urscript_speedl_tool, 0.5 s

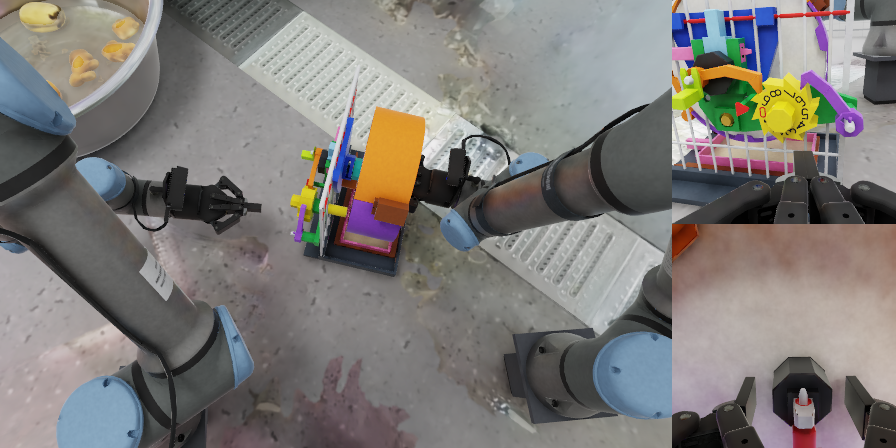R 110 769 396, -97 -1 23, 22 17 96, 62. L -146 808 330, 99 14 -2, -3 3 -100, 1. Camera 973, 3 94 34, 100 -3 0

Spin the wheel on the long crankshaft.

speedl(in_tool([0.000, 0.000, 0.010, 0.00, 0.00, 0.00]), a=5) # right
rq_move(74) # right
speedl(in_tool([0.000, 0.000, 0.000, 0.00, 0.00, 0.00]), a=5) # left
rq_move(255) # left
